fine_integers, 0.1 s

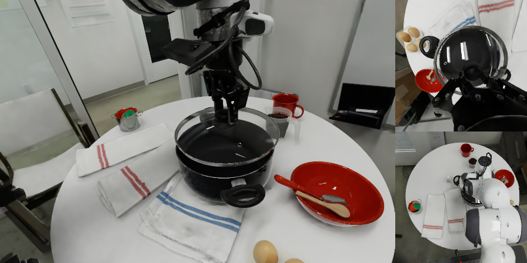R 629 -134 183, 1 0 -100, 27 96 0, 46. Camera 319 -385 403, 55 63 -55, 70 -70 -11
62942,-13434,18270,4294,31049,27,4564

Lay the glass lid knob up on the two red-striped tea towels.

62163,-13378,19725,4318,31159,-27,600
